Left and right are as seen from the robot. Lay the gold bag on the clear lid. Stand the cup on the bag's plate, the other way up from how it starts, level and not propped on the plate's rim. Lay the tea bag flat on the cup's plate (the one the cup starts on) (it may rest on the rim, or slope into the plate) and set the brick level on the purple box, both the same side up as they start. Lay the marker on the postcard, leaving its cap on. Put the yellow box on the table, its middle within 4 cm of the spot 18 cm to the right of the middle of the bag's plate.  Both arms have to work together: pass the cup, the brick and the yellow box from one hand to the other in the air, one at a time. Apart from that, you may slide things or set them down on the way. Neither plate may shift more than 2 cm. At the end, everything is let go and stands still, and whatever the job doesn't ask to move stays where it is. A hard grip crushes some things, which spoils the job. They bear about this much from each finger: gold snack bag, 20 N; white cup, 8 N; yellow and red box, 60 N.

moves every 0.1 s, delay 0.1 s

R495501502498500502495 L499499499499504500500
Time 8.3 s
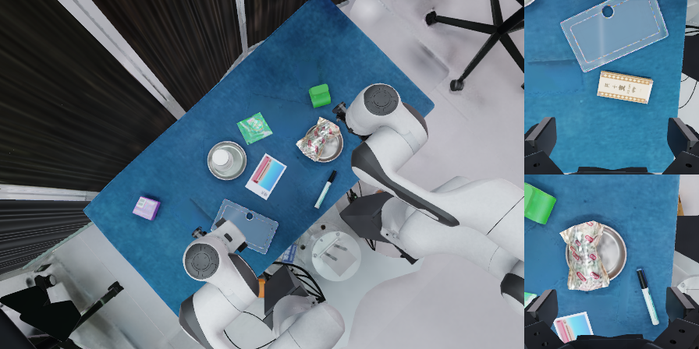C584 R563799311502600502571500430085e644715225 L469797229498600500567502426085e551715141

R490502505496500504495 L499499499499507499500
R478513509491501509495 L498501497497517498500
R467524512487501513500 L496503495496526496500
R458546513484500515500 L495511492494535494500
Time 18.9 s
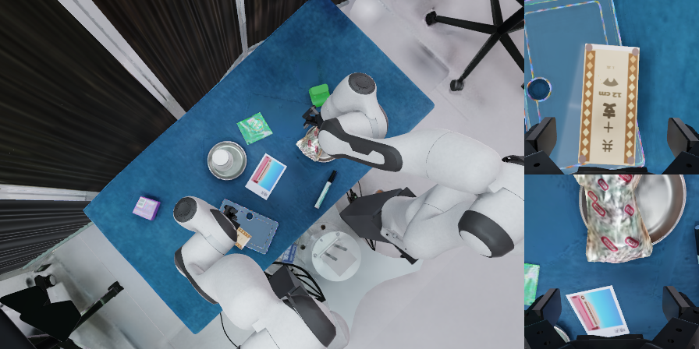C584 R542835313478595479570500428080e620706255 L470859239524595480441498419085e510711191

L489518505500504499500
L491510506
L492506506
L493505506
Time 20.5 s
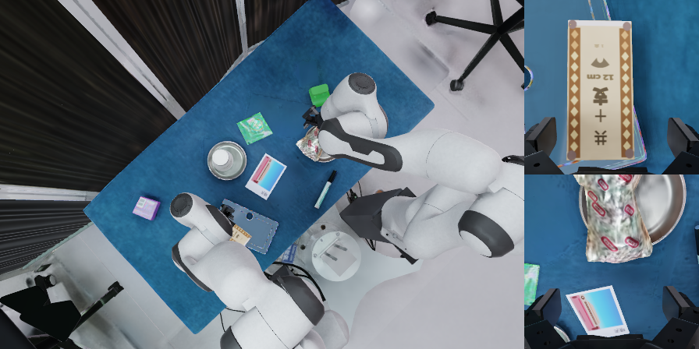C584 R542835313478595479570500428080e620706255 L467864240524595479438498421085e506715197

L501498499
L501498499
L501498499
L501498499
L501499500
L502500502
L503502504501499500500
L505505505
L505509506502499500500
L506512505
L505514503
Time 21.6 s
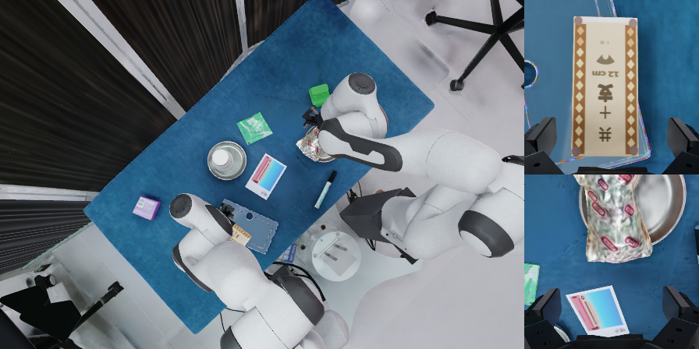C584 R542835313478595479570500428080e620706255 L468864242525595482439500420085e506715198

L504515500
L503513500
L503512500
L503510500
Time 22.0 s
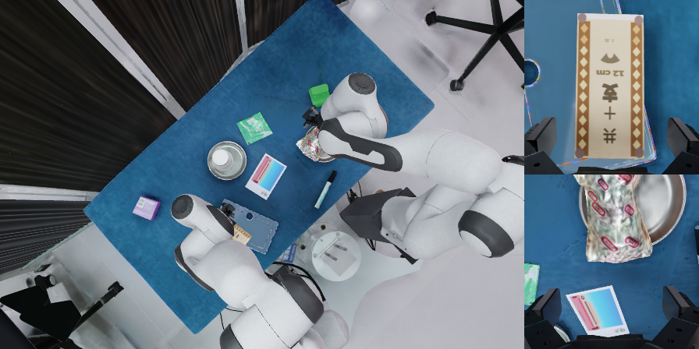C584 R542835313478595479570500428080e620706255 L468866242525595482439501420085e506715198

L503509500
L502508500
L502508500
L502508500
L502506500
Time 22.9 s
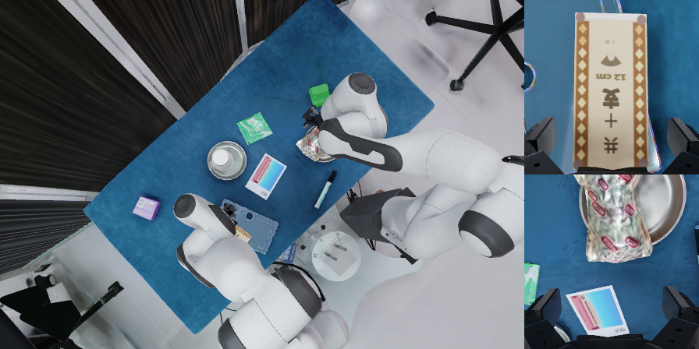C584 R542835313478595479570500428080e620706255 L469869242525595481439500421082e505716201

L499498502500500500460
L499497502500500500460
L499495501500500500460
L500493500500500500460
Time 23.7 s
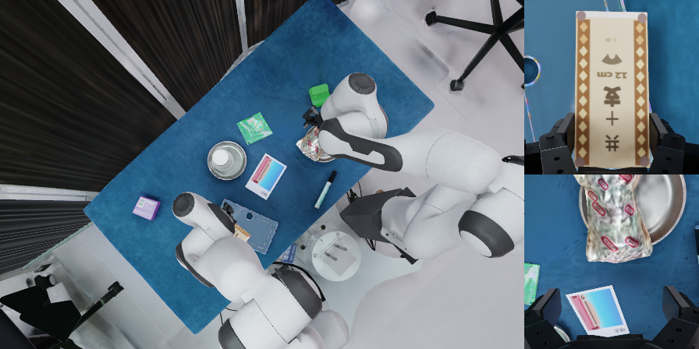C584 R542835313478595479570500428080e620706255 L469866244524595482441500420052e507715199

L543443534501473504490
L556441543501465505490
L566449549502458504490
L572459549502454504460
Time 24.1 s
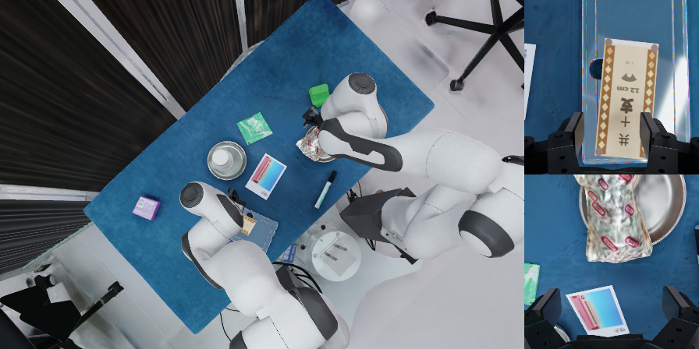C584 R542835313478595479570500428080e620706255 L481852259524597491468499405034e513711192

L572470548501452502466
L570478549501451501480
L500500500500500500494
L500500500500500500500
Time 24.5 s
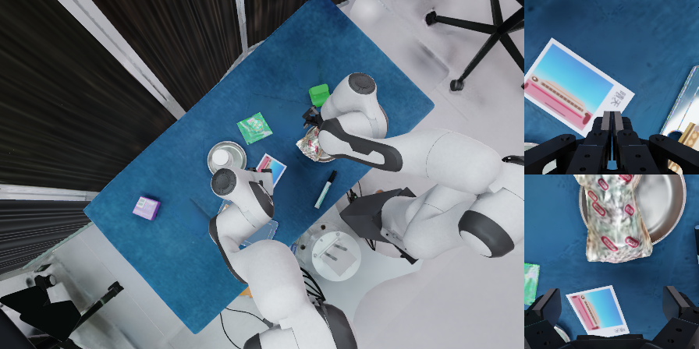C584 R542835313478595479570500428080e620706255 L502845276524597503509500400001e519709188

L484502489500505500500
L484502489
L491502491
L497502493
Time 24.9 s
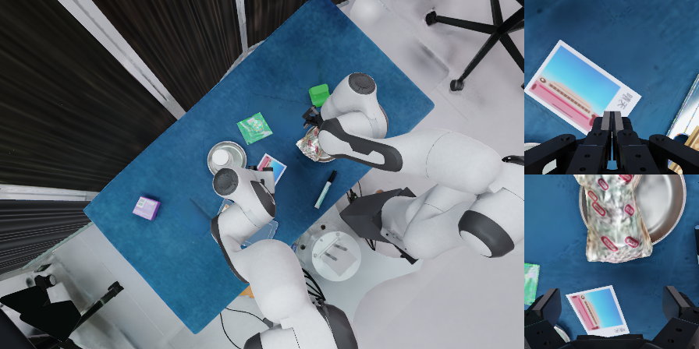C584 R542835313478595479570500428080e620706255 L498845275524597503506502400002e519709188

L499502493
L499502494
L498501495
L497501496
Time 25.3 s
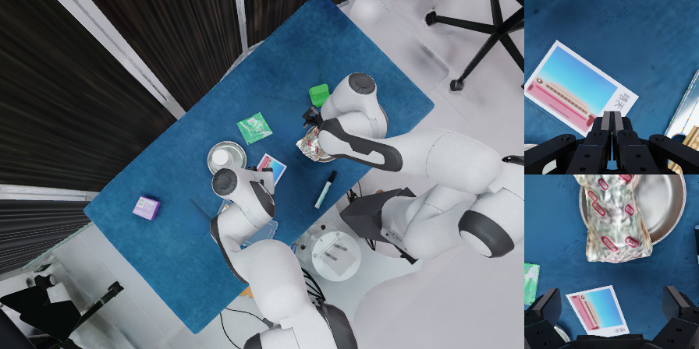C584 R542835313478595479570500428080e620706255 L498845274525597502505501400002e519709188

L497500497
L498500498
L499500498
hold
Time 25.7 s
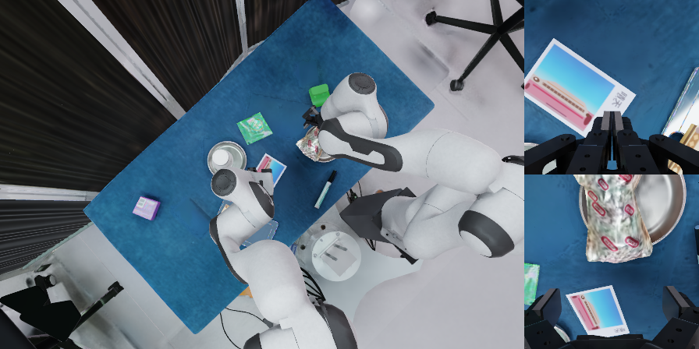C584 R542835313478595479570500428080e620706255 L498845273525597502505501400002e519709188

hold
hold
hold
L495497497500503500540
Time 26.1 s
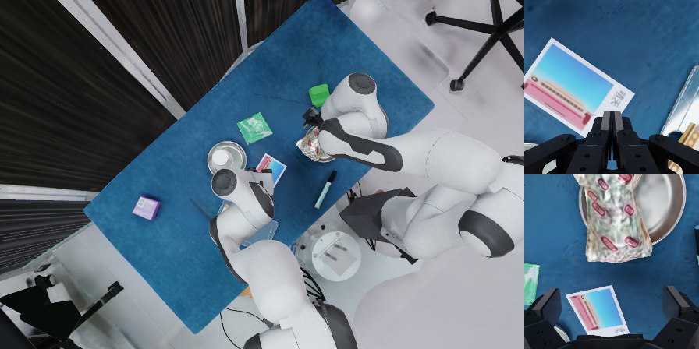C584 R542835313478595478570500428080e620706255 L498845273524597501504500400002e519709188

L491496493499506499540
L479497484499513499540
L468498477499519498540
L455506469500527497540
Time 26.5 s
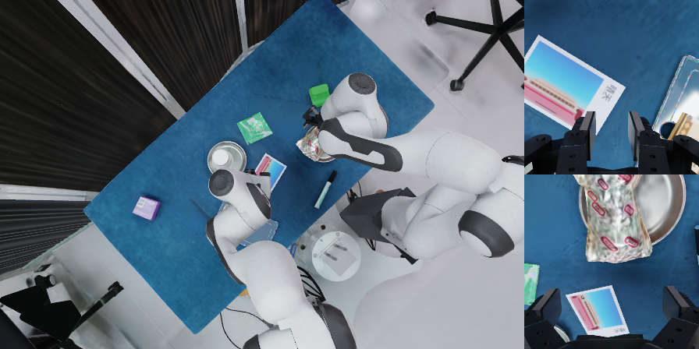C584 R542835313478595478570500428080e620706255 L493846268524597497493499400038e518709188

L448515464500531496540
L450529466499531495535
L454541471498528495524
L466545482498522496512
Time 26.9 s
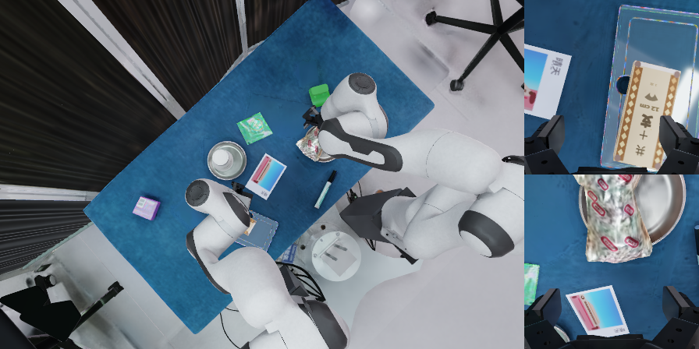C584 R542835313478595478570500428080e620706255 L478851255526596490464500407084e513711190

L474545491498517497500
L483535500499511499500
L488525505500507500500
L492513508501504500500
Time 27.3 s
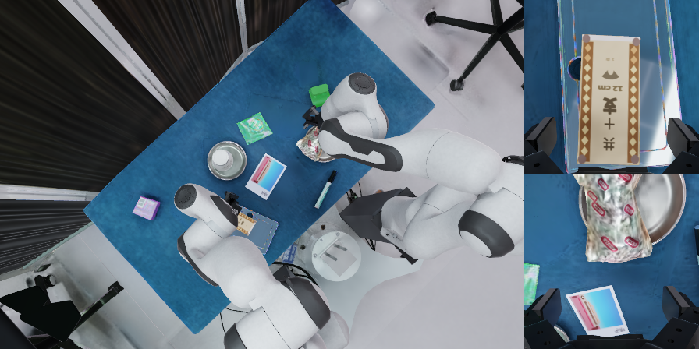C584 R542835313478595478570500428080e620706255 L473862250527595483451499413085e508715198

L494505509
L495501509
L496500509
L496500508
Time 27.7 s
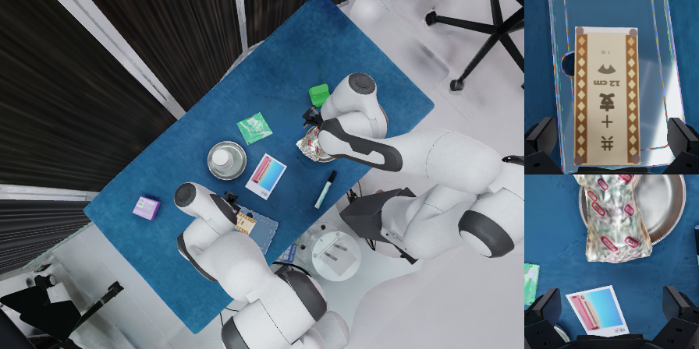C584 R542835313478595478570500428080e620706255 L472863251527595483450499414085e507716200

L497501507
L498502505
L500502503
L501503502
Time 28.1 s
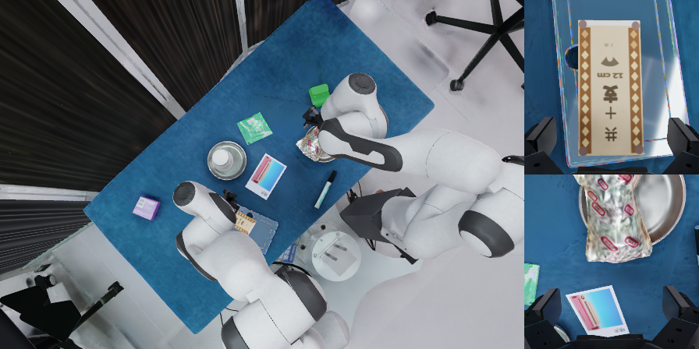C584 R542835313478595478570500428080e620706255 L471863252526595484449500414085e507716201

L501502501
L502501501
L502500502
L502499502
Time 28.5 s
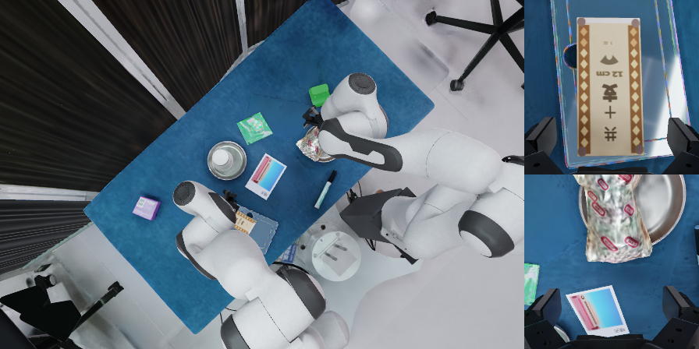C584 R542835313478595478570500428080e620706255 L471864252527595483449499414085e507716201

L501499501
hold
hold
hold
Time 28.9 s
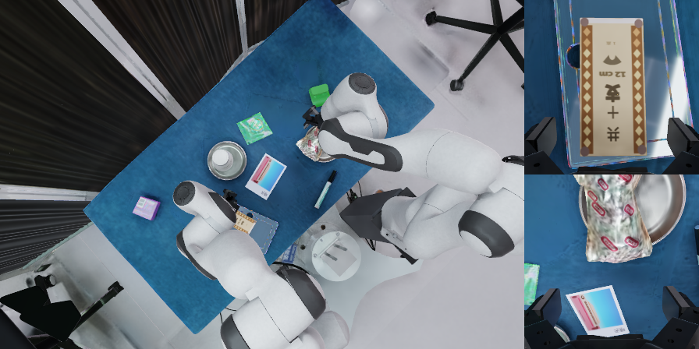C584 R542835313478595479570500428080e620706255 L472864252527595484449500414085e506716201

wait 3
L501501500
L501502500
L501506499500499500500
L501510499
L501514498
L502516498499499501500
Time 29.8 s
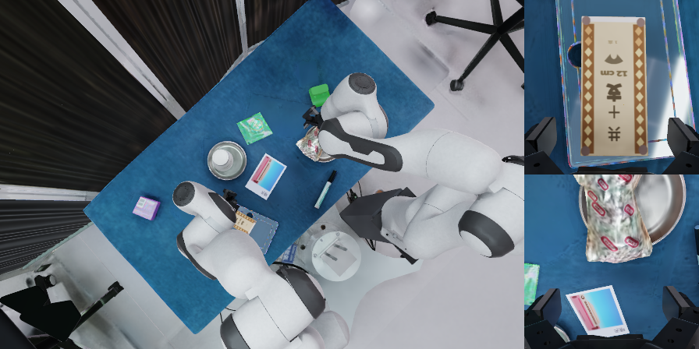C584 R542835313478595478570500428080e620706255 L472865253527595485450500413085e506717202

L502514497
L501511498
L501507498
L501504499
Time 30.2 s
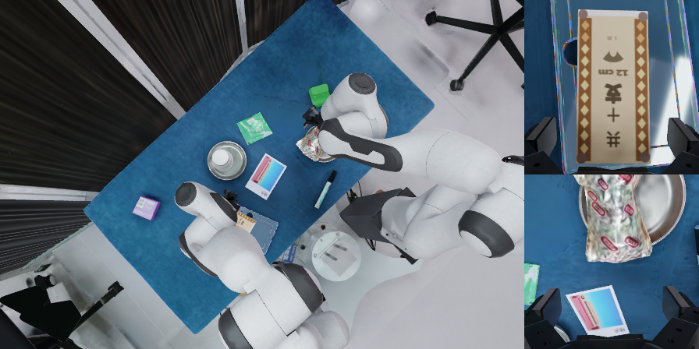C584 R542835313478595478570500428080e620706255 L472868252527595484450500413085e505718204

hold
hold
hold
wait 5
L501500499500499500460
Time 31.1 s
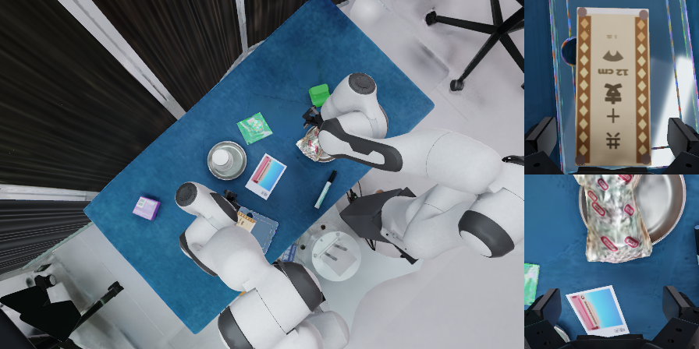C584 R542835313478595478570500428080e620706255 L472869252527595484450499413085e505718205

L501500499500499500460
L500499499500500500460
L500499500500500500460
L500499500500500500460
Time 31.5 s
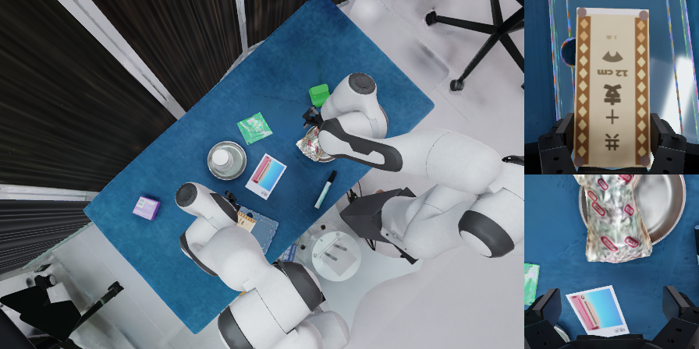C584 R542835313478595478570500428080e620706255 L472869252527595484451499413053e505718205

L500499500500500500460
L500499500500500500460
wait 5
L500497500
L500495500
L500488500
L500481500
L504468503500497500490
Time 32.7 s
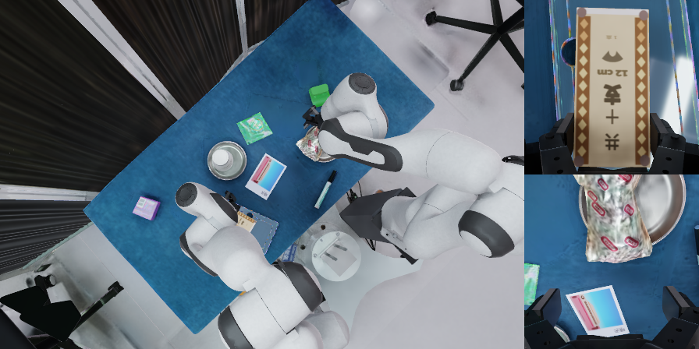C584 R542835313478595478570500428080e620706255 L472869252527595485451500413053e506718204

L508455506500495501490
L519446514500488502490
L529441521500483503490
L543446528500475504490
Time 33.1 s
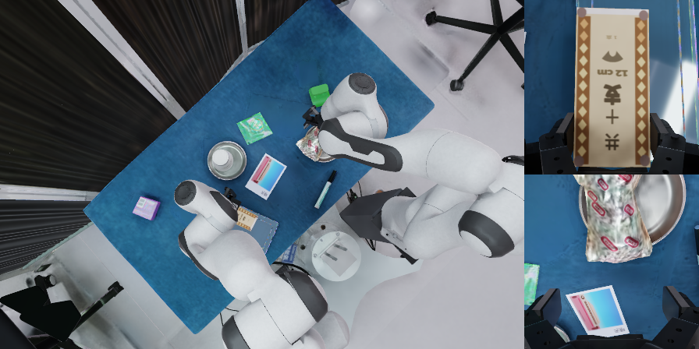C584 R542835313478595478570500428080e620706255 L475858257527595488461500408053e509715198

L554453533500469504490
L562463536500464503490
L564471539501461502490
L562479541502460501490
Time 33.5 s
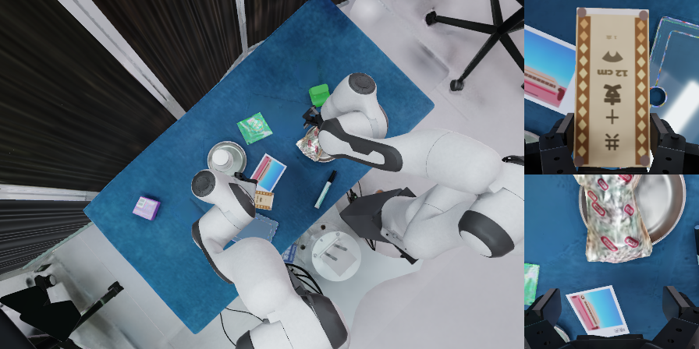C584 R542835313478595478570500428080e620706255 L491847270526597497495498400053e516711191

L560484542502459501490
L559487543502460499490
L559489544502461498490
L557490544502464497490
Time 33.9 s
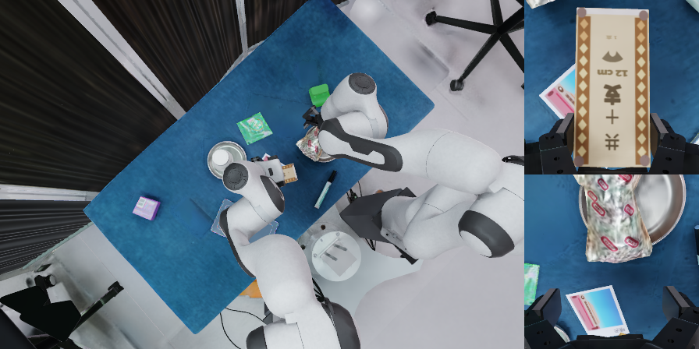C584 R542835313478595478570500428080e620706255 L510843284524597510537500407053e521710190

L554493544502466496490
L546496540501473496490
L538499538501478496490
L525502531500486497490
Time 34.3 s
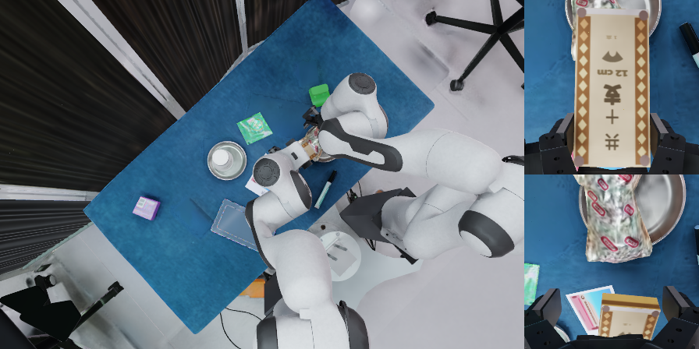C584 R542835313478595478570500428080e620706255 L525840294523596519563500423053e525710192

L515504526500490498490
L507504518500495499490
L503503513
L502502510
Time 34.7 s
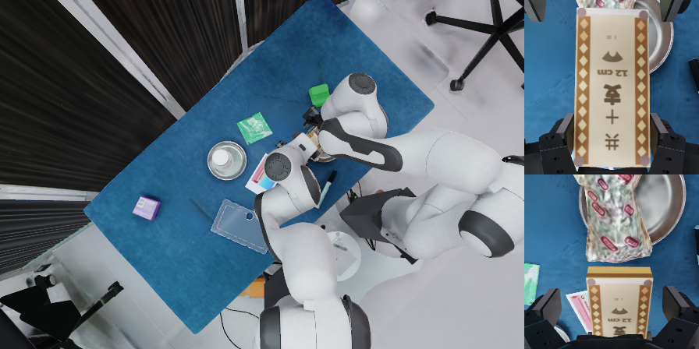C584 R542835313478595478570500428080e620706255 L529841299522595521569500428053e525711195

L502501508
L502501508
L503501507
L502502506
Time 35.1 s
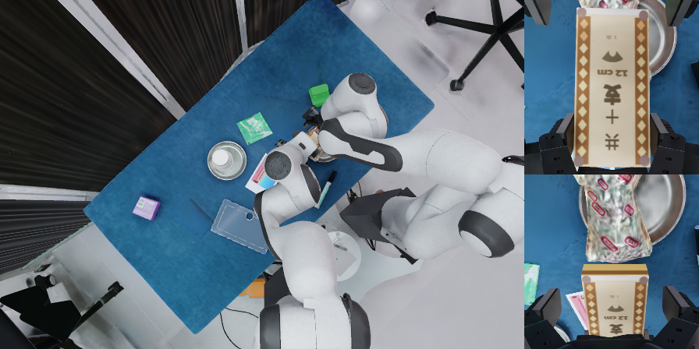C584 R542835313478595478570500428080e620706255 L529841300522595521570500428053e525711196

L501502503
hold
hold
L499499499
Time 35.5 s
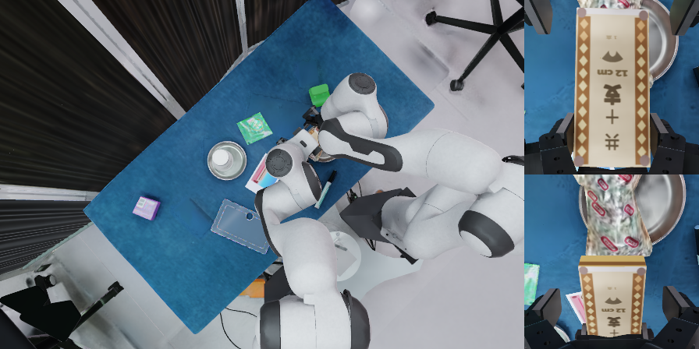C584 R542835313478595478570500428080e620706255 L530842301522595521570499428053e525712197

L499498499
L500498499
L500498499
L500498499
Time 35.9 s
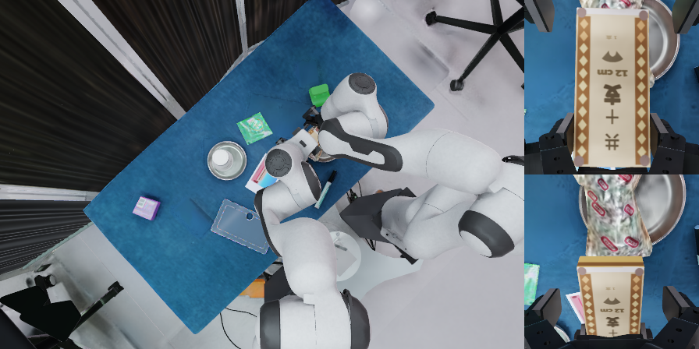C584 R542835313478595478570500428080e620706255 L529842301522595521570500428053e525712197

L500498499
L500498499
L500498499
R500501499 L500498499
R499503499 L500498498
R498508498 L500498498
R496512497 L500498498
R494516497 L500498498
R492519496 L500498498
R491519497 L500498498
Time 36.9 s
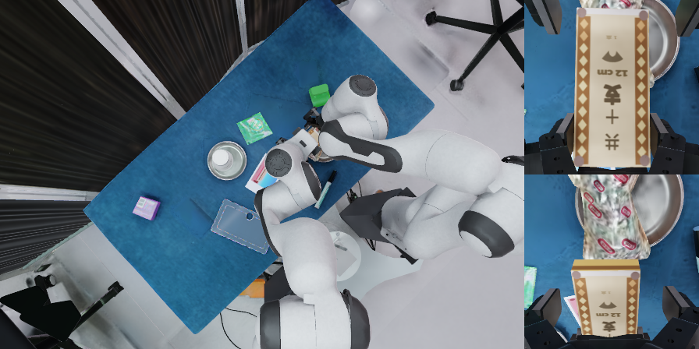C584 R543837312477595479569500428080e619706255 L529842301522595521570500428053e525712197

R491518498 L500498498
R491515500 L500499498
R492512501 L500500498
R492510501 L500500497
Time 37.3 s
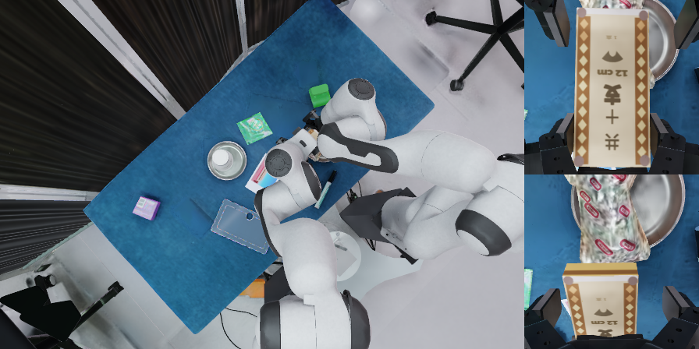C584 R542840311478595479569500427080e618706256 L529841301522595521570500428053e525712197

R492509501 L500501497
R492508501 L500501497
R493508501 L500501498
R494506502499499499460
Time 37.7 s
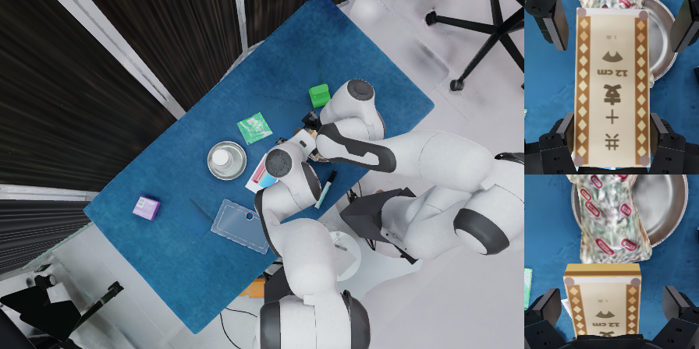C584 R542841311477595479569501428080e616707257 L529842301522595521570500428053e525712197

R495503503499499499460
R496500503499500500460
R498498502499500500460
R500498501500500500460
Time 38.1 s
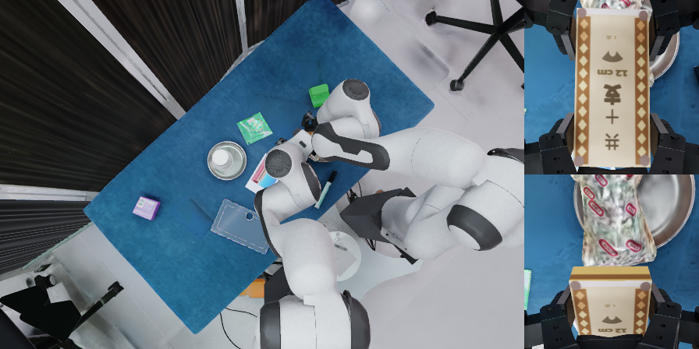C584 R540842311478595478570500429053e614707259 L529842301522595521570500429053e525712197

R501498501500500500460
R502498501500500500460 L502500500500500500527
R502498501 L502500500500500500527
R502498500 L501497499500500500527
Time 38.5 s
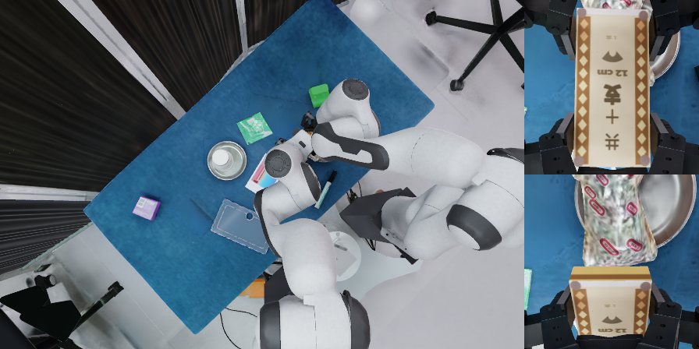C584 R540842312478595478570500429053e614707259 L529842301522595521570500428060e525712197

R502498500 L500495499500500500520
R507496503500498500490 L497489495500500500509
R511494507500495499490 L493485492
R523490519501486499490 L493485480497497501500
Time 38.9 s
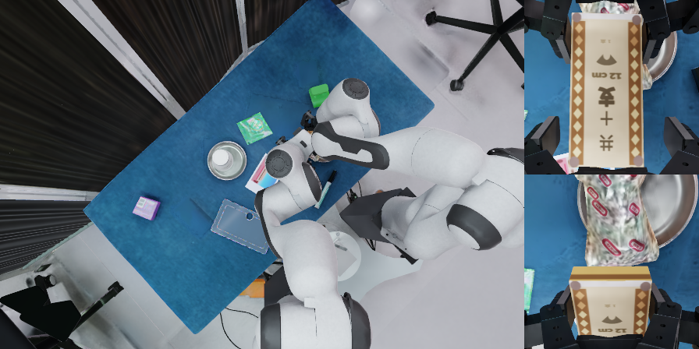C584 R540842312478595478570500429053e614707259 L530839301523595522569500428080e526711194

R534487530503478498490 L492486470495494503500
R548489543504468497490 L503497456491490506500
R556493550504461497490 L514507447487486509500
R559504553503456497490 L534522446486484511462
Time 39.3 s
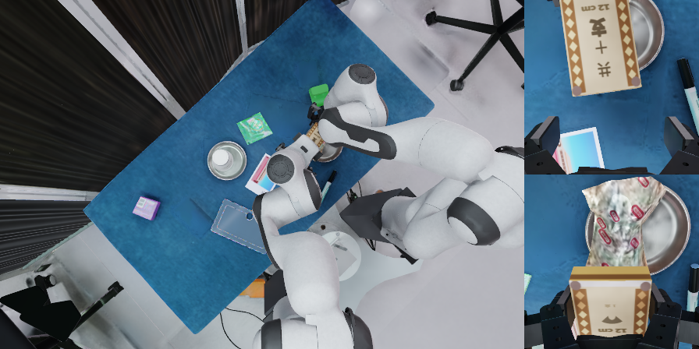C584 R551839323484596476587502451053e615707262 L530837291519597517574497433080e527709188

R558516554502453496490 L549533450486483512462
R555531553501452495490 L554545460488484511464
R553541552499451494490 L551552470490485510479
R548550548497454494490 L538555483493489508493
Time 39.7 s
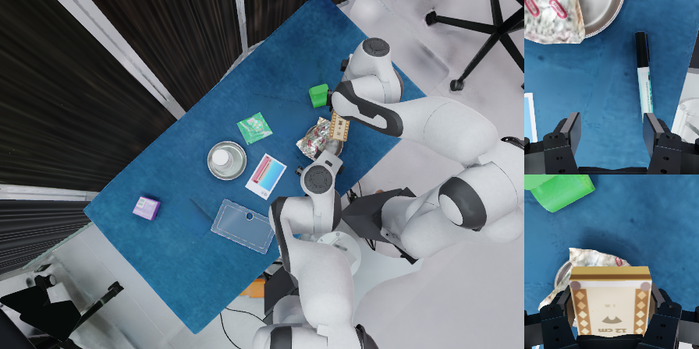C584 R568843338495597474600504496053e610709270 L547845275506600505584497446042e530709186

R545554545496458494490 L527558493495491506500
R536551537496466494490 L516551502497494504500
R529546531497473495490 L509542506498496503500
R519533522499482496490 L504529509499497502500
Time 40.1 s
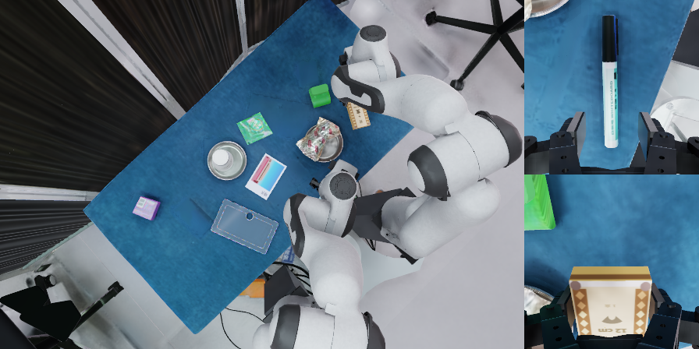C584 R579858349507595470595503531053e600715283 L554858270501600500588499452042e532711193

R511522515501488497490 L502518513
R506510509501492497490 L501511514
R503503505502495498490 L500509514
R502499503502496498490 L500509513
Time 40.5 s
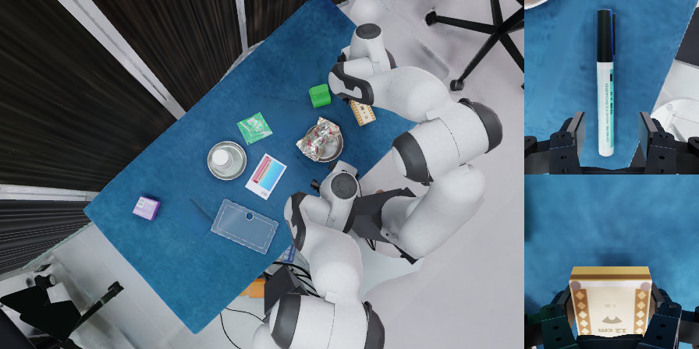C584 R581864352511595470592502538053e595720289 L554860270501600500588499453042e532712197

R503498503502497498490 L500509512
R503499502502497498490 L501510510
R503499502502497498490 L502509507
R502499501 L502508504
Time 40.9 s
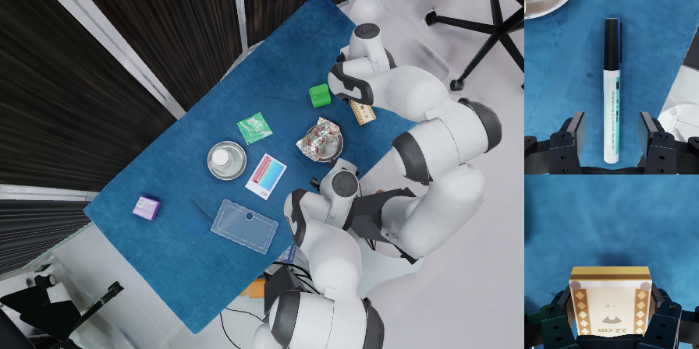C584 R582864353512595471591501541053e595720289 L554861272500600500589500454042e532713199

L501504502
hold
R501498498 L499497499
R500498498 L499496499
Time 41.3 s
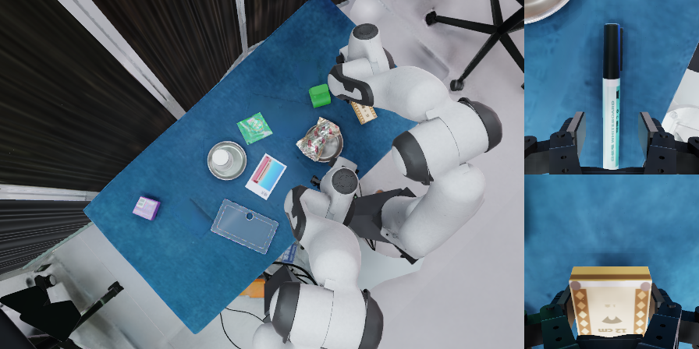C584 R582864353513595472591500542053e595720289 L554863273500600500589500454042e532714202

R500498498 L499496498
R500498498 L499496498
R500498498 L499496498
R500499497 L499496498
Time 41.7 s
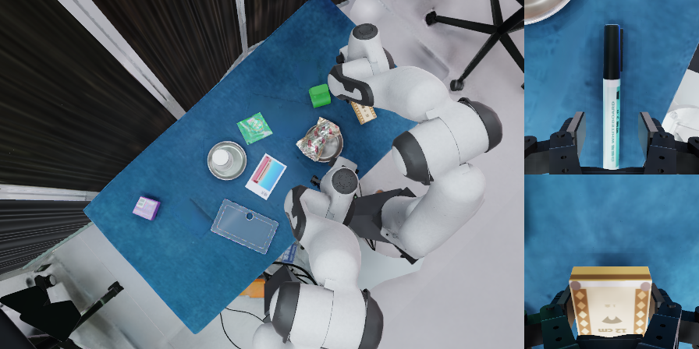C584 R582863353513595472591499541053e595720289 L554863273500600500589500454042e532714202

R501499498 L499496498
L499496498
L499496498
L499497497
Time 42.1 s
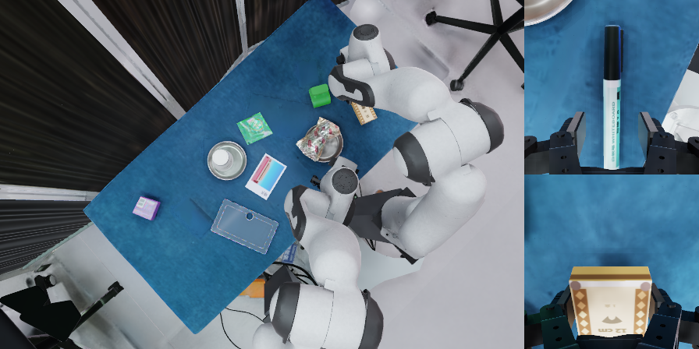C584 R582863353513595472591500541053e596719289 L554863274500600500589500454042e532714201

L499498496
L499499496
L499500496
L499500498
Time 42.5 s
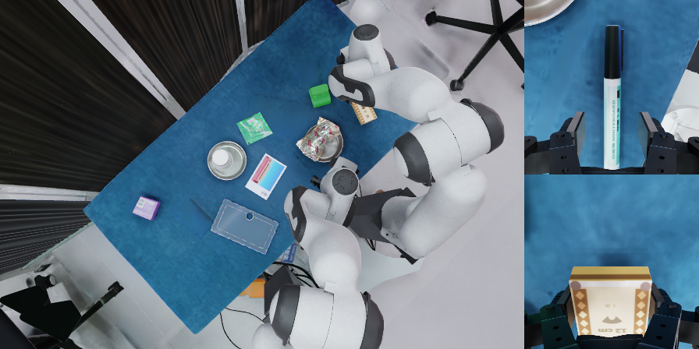C584 R582863353513595472591500541053e596719289 L554862273500600501589500454042e532714201

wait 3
R500502501 L500502501
R500504501 L500504501
R500508502 L501508501
R501512503 L501512501
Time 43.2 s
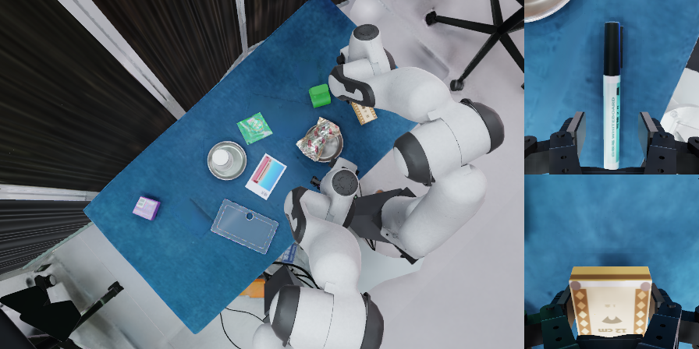C584 R582863353513595472591500541053e596719289 L554862273500600500589500454042e532713200

R501517503 L501516502
R501522504 L502521503
R500523503 L503524504
R499523503 L503527505
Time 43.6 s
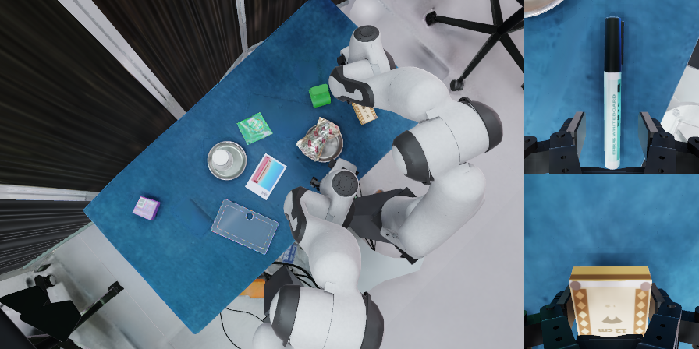C584 R583866353513595473591499541053e595720290 L553863272499600500589501454042e532714201

R497520503 L504526505
R496516503 L503523505
R496512504 L504519506
R495509504 L503515507
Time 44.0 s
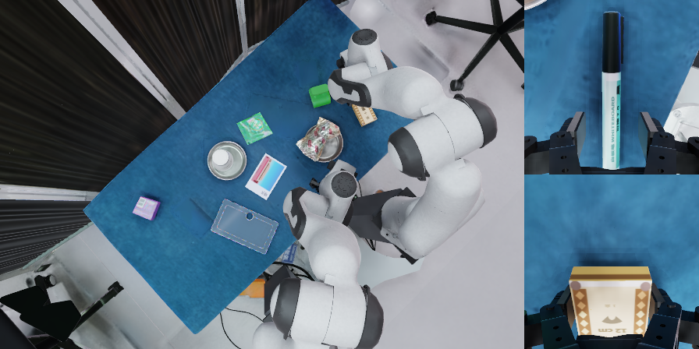C584 R584869353515595473591498541053e594722292 L553867271499600500589501454042e532715204

R495507505498500502532 L504513508
R495507505498500502532 L503512508
R495506505498500502532 L504512508
R495506504498500502525 L503512507
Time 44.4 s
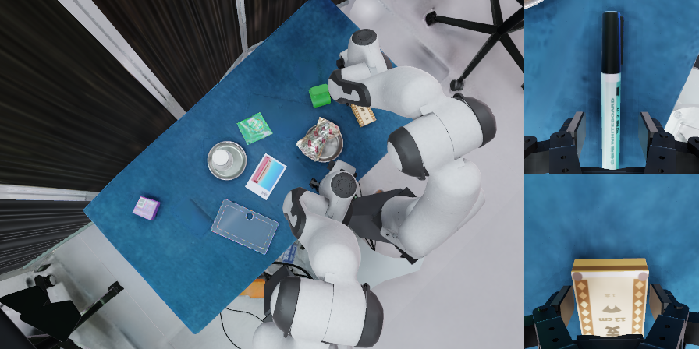C584 R583870353514595473591498541072e593722293 L554868272499600500589501454042e533716205

R496501502498500502513 L503510506
R497496500 L502507505
R496484499 L501502503
R494472498498501500500
